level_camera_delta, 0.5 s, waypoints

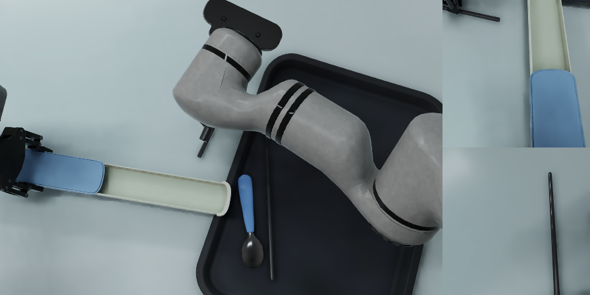R 0 804 266, 0 98 20, 91 8 -40, 14. L -267 762 166, 41 91 -6, -16 1 -99, 50. Camera 826, 0 97 25, 100 0 0

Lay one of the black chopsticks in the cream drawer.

R500510500500500500496 L500500500500500500458
